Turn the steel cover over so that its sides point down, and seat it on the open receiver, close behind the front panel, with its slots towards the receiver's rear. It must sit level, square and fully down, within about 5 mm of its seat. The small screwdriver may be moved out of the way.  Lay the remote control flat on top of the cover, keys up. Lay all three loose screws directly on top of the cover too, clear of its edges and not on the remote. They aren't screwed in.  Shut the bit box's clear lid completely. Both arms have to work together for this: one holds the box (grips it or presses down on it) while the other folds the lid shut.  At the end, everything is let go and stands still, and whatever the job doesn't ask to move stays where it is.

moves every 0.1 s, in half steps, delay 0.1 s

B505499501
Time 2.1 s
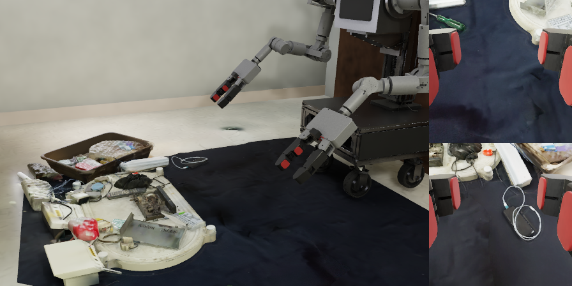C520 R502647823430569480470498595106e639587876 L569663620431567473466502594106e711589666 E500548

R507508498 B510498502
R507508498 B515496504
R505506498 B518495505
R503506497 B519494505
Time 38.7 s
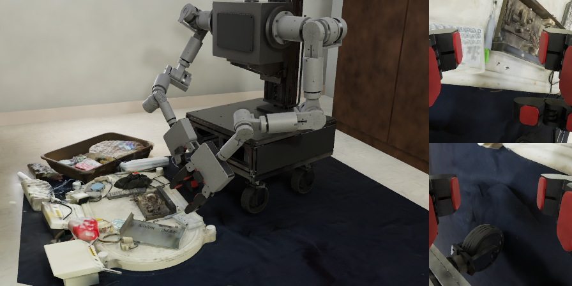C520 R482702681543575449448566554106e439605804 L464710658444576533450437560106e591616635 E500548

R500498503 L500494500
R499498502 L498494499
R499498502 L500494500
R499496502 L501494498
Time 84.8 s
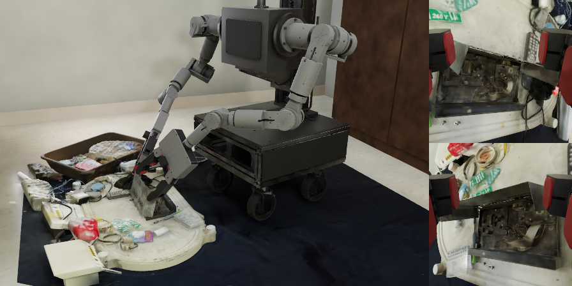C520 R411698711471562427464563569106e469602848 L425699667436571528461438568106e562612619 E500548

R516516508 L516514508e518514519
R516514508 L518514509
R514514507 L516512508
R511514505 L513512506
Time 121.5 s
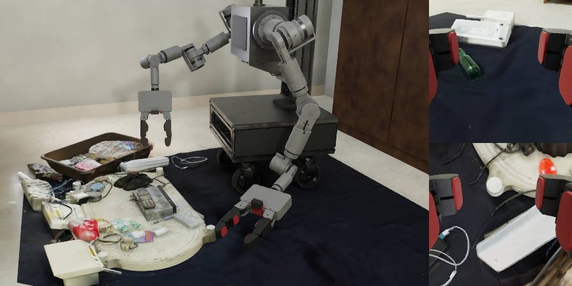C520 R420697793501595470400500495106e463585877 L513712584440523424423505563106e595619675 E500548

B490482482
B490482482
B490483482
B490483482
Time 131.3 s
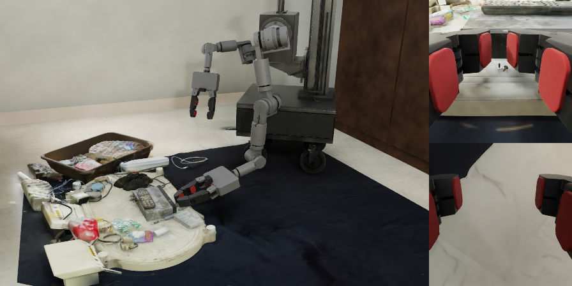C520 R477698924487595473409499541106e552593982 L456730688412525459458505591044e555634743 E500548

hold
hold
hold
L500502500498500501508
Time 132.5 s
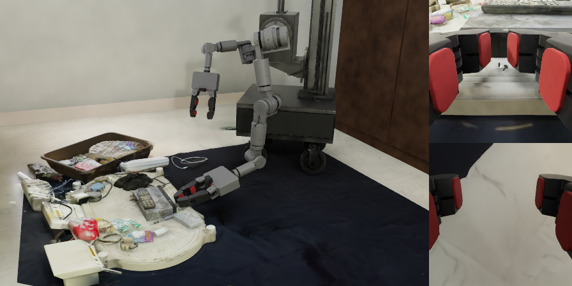C520 R477697924487595473409499541106e552593982 L456730689412525459458505591044e555634743 E500548

hold
hold
hold
L500502500501500502507
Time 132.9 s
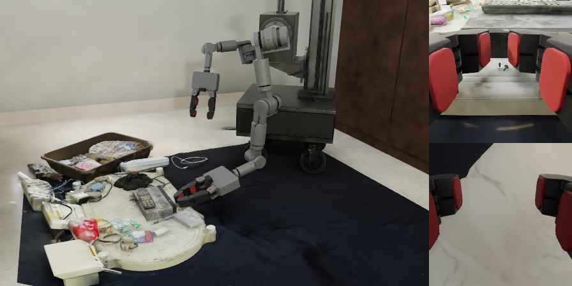C520 R477697924487595473409499541106e552593982 L456730688413525458458505591044e555634743 E500548

hold
hold
L498500501501500502505
L500500500500500500507
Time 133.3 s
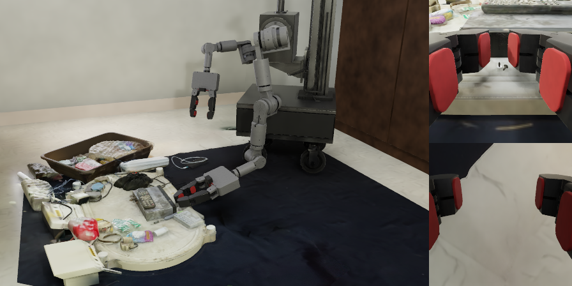C520 R477697924487595473409499541106e552593982 L456731689413525458458505591045e555634743 E500548

hold
hold
L498502501500500500505
L498502501500500500507
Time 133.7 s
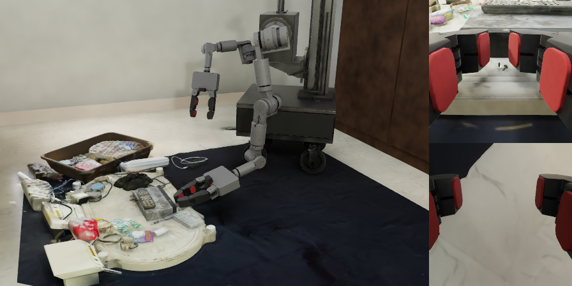C520 R477697924487595473409499541106e552593982 L456730689412525458458505591045e555634743 E500548

hold
hold
L500500500500500500506
hold
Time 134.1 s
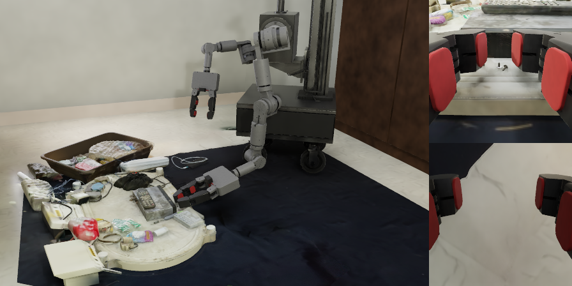C520 R477697924487595473409499541106e552593982 L456730689413525458458505591045e555634743 E500548

hold
hold
L500502500500500500509
hold
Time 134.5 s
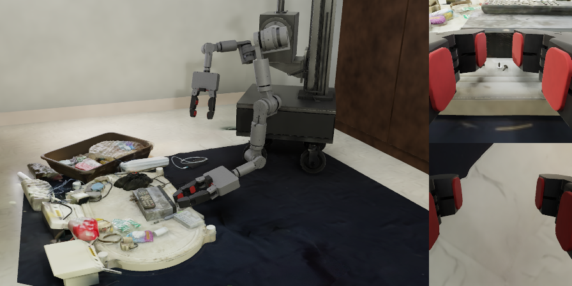C520 R477697924487595473409499541106e552593982 L456730689413525458458505591044e555634743 E500548

hold
hold
L500500500499500502508
hold
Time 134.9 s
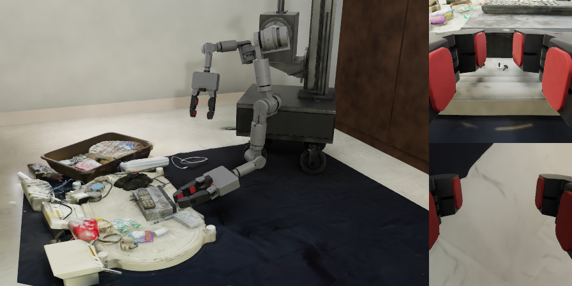C520 R477697924487595473409499541106e552593982 L456730688412524458458505591044e555634743 E500548

hold
hold
L500498500500500500506
hold
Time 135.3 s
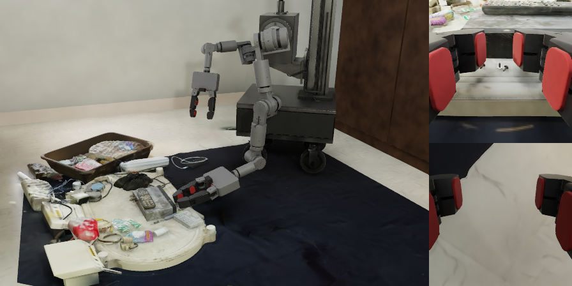C520 R477698924487595473409499541106e552594982 L456730688412524458458505591043e555635743 E500548

hold
L500500500500500500505
L500500500500500500507
hold
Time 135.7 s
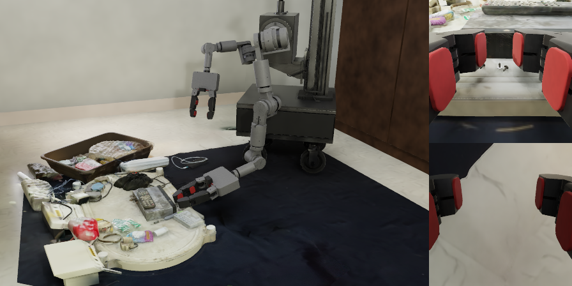C520 R477697924487595473409499541106e552594982 L456730688412524458458505591043e555635743 E500548

hold
L500500500500500500506
L500500500500500500506
hold
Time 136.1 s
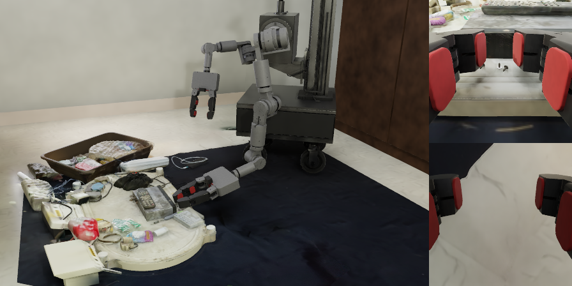C520 R477697924487595473409499541106e552594982 L456730688412524458458505591043e555635743 E500548

hold
hold
L500500500500500500507
hold
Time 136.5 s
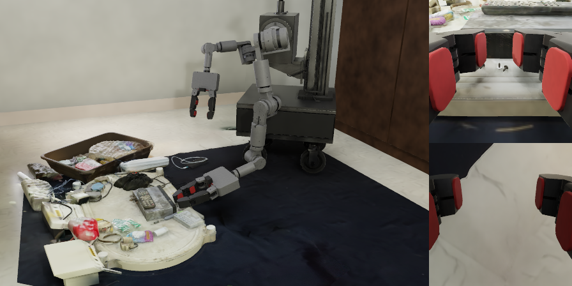C520 R477697924487595473409499541106e552594982 L456730688412524458458505591044e555635743 E500548

hold
hold
L500502500499500498509
hold
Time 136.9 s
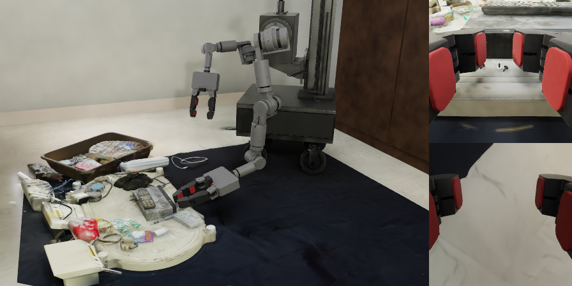C520 R477697924487595473409499541106e552594982 L456730688412524458458505591044e555635743 E500548

hold
hold
L500500500502500499508
hold
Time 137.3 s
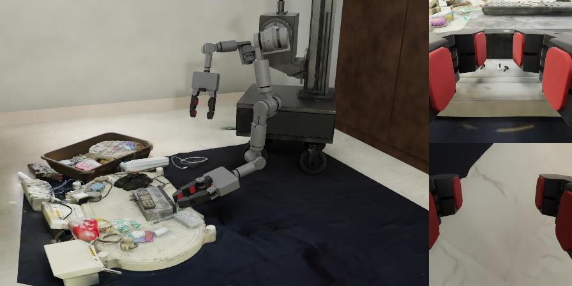C520 R477697924487595473409499541106e552594982 L456730688412524458458505591044e555635743 E500548

hold
L500500500500500500505
L500500500500500500507
hold
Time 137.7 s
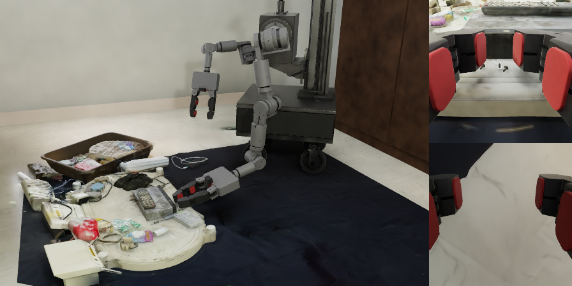C520 R477697924487595473409499541106e552594982 L456730688412524458458505591042e555635743 E500548

hold
L500500500500500500506
L500500500500500500505
hold
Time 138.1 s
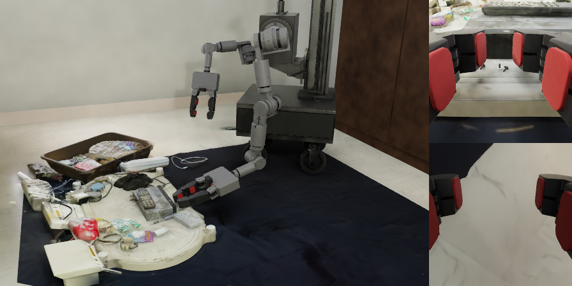C520 R477697924487595473409499541106e552594982 L456730688412524458458505591042e555635743 E500548

hold
L500500500500500500506
hold
hold
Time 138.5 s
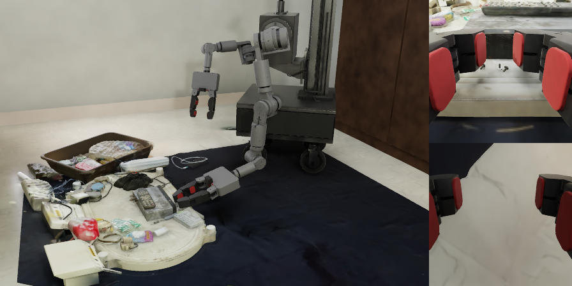C520 R477697924487595473409499541106e552594982 L456730688412524458458505591041e555635743 E500548

hold
L500502500499500498505
L500502500499500498506
hold
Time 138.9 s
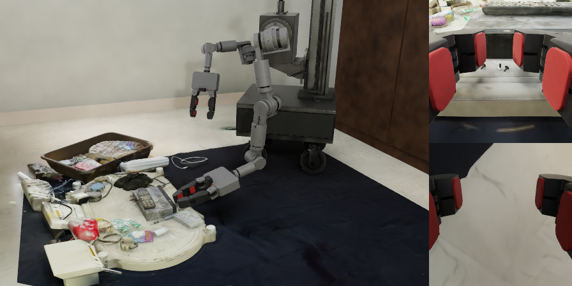C520 R477697924487595473409499541106e552594982 L456730688412524458458505591042e555635743 E500548

hold
L500500500502500499507
L500500500502500499505
hold
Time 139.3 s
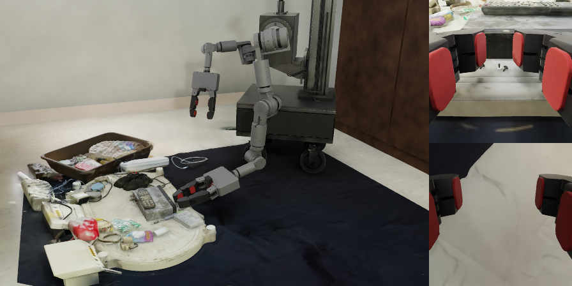C520 R477697924487595473409499541106e552594982 L456730688412524458458505591041e556635743 E500548

hold
L500500500500500500506
L500500500500500500505
hold
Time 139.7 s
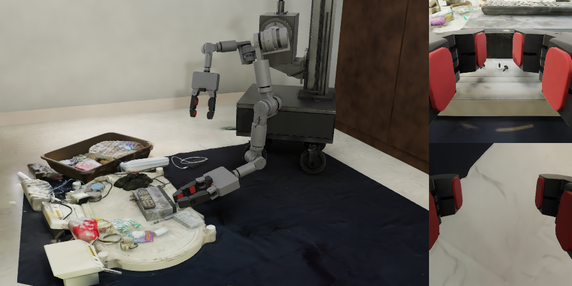C520 R477697924487595473409499541106e552594982 L456730688412524458458505591040e556635743 E500548

hold
L501500502500500500507
hold
hold
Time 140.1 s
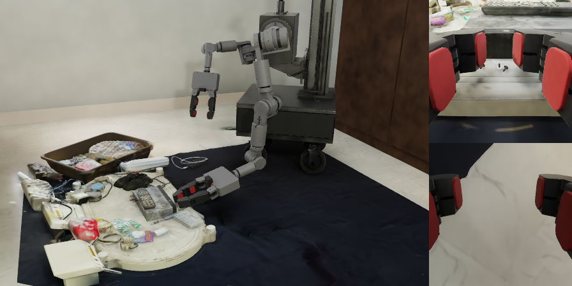C520 R477697924487595473409499541106e552594982 L456730688412524458458505591037e556635743 E500548

hold
L500500500499500498508
hold
Le495494505
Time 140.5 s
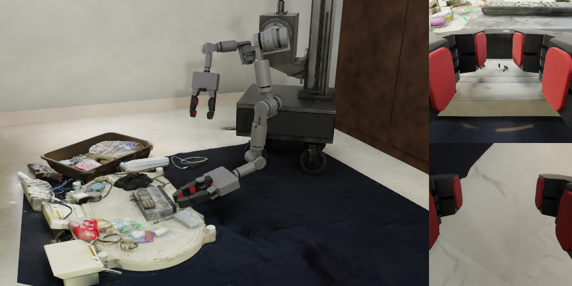C520 R477697924487595473409499541106e552594982 L456730689412524458458505591036e556635742 E500548

Le493494506
L500500500502500499509e495494505
Le493494506
hold
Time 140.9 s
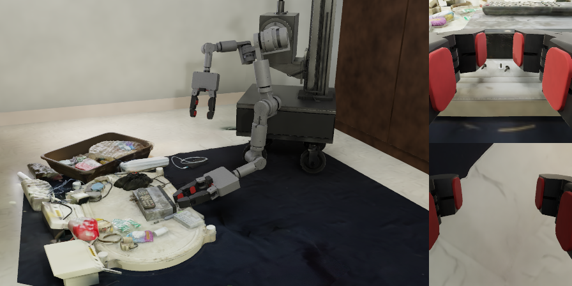C520 R477697924487595473409499541106e552594982 L457730688412524458458505591037e556635743 E500548

hold
L500502500499500498507
hold
hold
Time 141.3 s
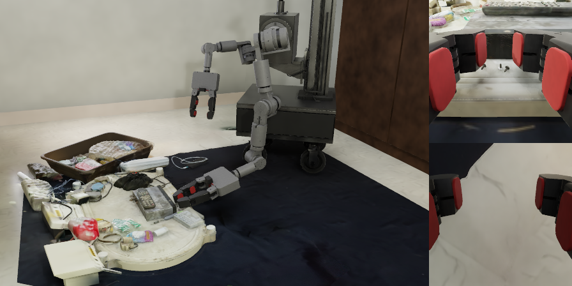C520 R477697924487595473409499541106e552594982 L456730688412524458458505591038e556635743 E500548

hold
L500500500502500499509
hold
hold
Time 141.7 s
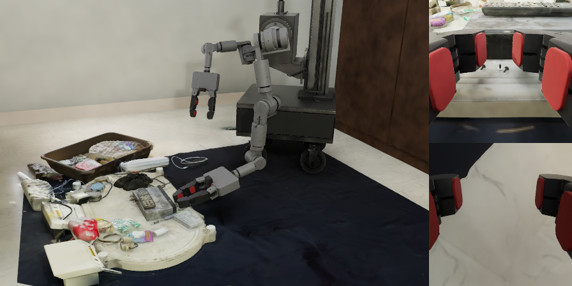C520 R477697924487595473409499541106e552594982 L456730688412524459459505591036e556635743 E500548

hold
L500500500499500498508
hold
hold
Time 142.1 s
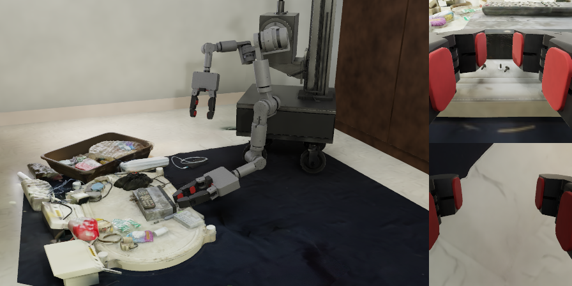C520 R477697924487595473409499541106e552594982 L456730688412524459459505591034e555635743 E500548

hold
L500500500500500500507
hold
hold
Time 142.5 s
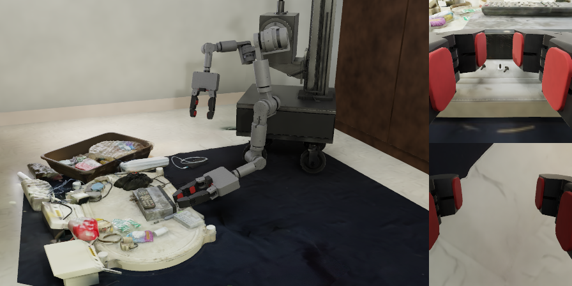C520 R477697924487595473409499541106e552594982 L456730688412524459459505591038e555635743 E500548

hold
L500502500500500500508
hold
hold
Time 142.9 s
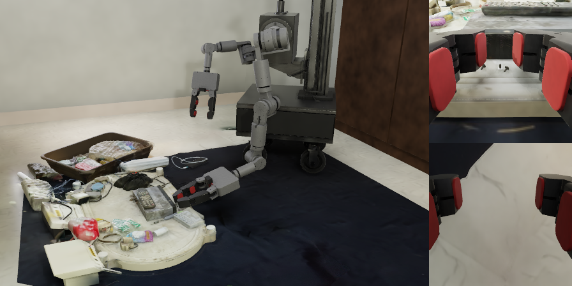C520 R477697924487595473409499541106e552594982 L456730688412524459459505591035e555635743 E500548

hold
L500500500500500500508
hold
hold
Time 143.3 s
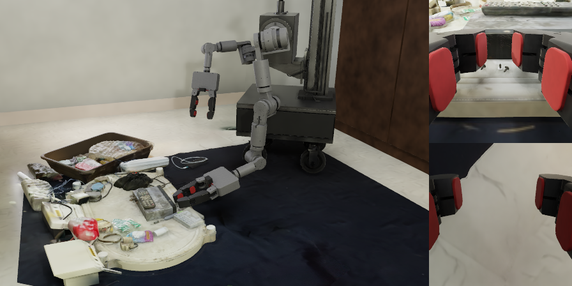C520 R477697924487595473409499541106e552594982 L456730688412524459459505591031e555635743 E500548

L500500500502500499507
L500500500500500500506
hold
hold
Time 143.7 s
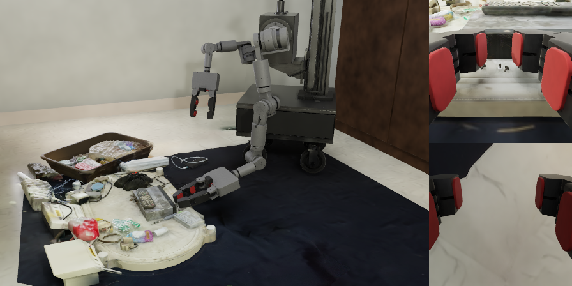C520 R477697924487595473409499541106e552594982 L456730688412524459459505591032e555635743 E500548

L502502499502500499506
L502502499500500500506
hold
Le503494495
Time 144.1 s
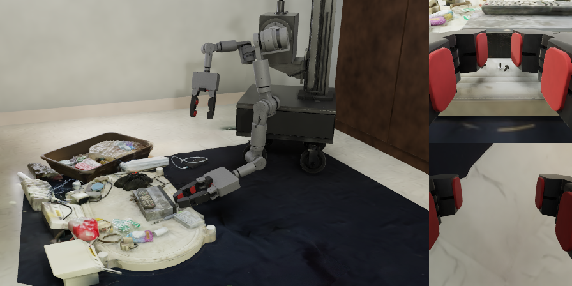C520 R477697924487595473409499541106e552594982 L456730688412524459459505591030e555635743 E500548

L500500500500500500506e503494495
hold
hold
hold
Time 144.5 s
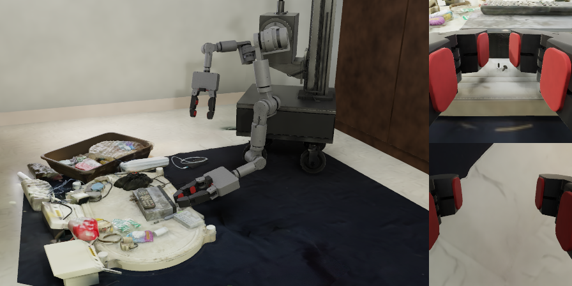C520 R477697924487595473409499541106e552594982 L456730689412524459459505591030e555635743 E500548

L500500500500500500509
hold
hold
hold
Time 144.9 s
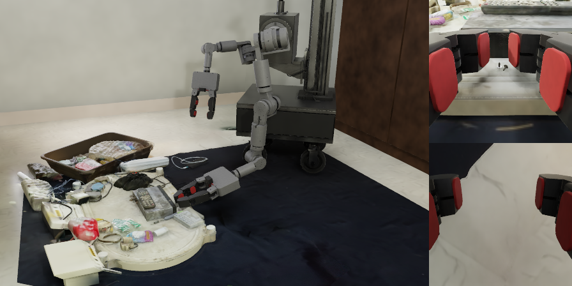C520 R477697924487595473409499541106e552594982 L456731689412524459459505591031e555635743 E500548

L500500500500500500509
hold
hold
hold
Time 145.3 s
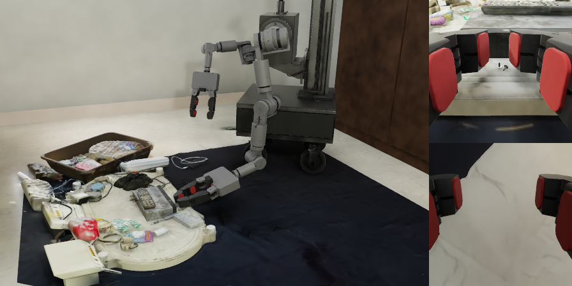C520 R477697924487595473409499541106e552594982 L456730688412524459459505591031e555635743 E500548

L500502500502500499508
hold
hold
hold
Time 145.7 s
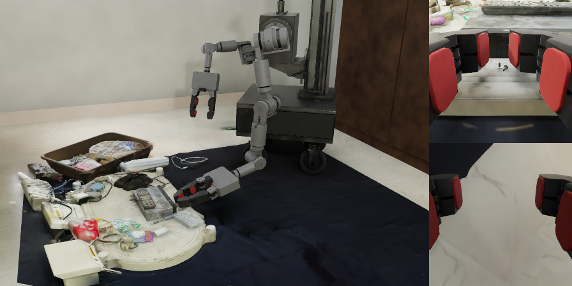C520 R477697924487595473409499541106e552594982 L456730688412524459459505591031e555635743 E500548

L500500500499500498509
hold
hold
hold
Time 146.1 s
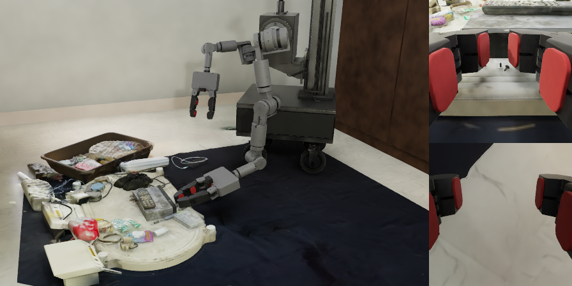C520 R477697924487595473409499541106e552594982 L456730688412524459459505591033e555635743 E500548

L498500501500500500507
hold
hold
hold
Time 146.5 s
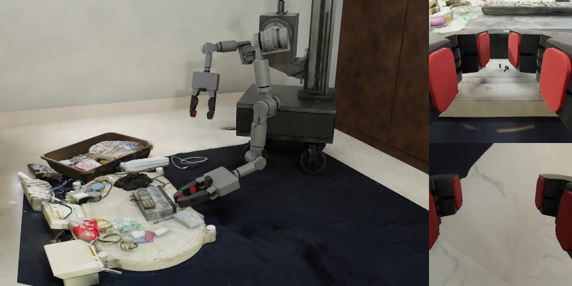C520 R477697924487595473409499541106e552594982 L456730688412524459459505591033e555635743 E500548

L500500500500500500507
hold
hold
L500500500500500500505
